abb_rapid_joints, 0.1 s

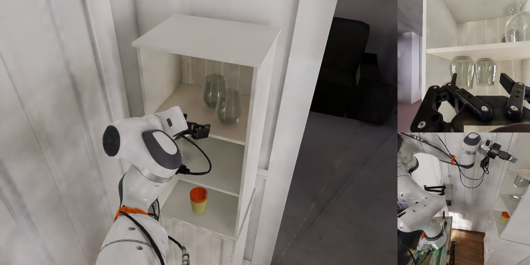R joints -32 -45 47 -129 -28 143 68, 534 136 562, 78 -50 -39, 54 84 0, 87. Camera -246 73 1124, 79 6 -61, 8 -100 0
MoveAbsJ [-32.5,-45.4,46.9,-129.2,-27.6,142.6,68.4], vmax, fine, tool0;
g_MoveTo 86.5;

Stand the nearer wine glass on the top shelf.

MoveAbsJ [-29.7,-46.3,47.7,-135.1,-27.5,147.8,69.2], vmax, fine, tool0;
g_MoveTo 76.6;
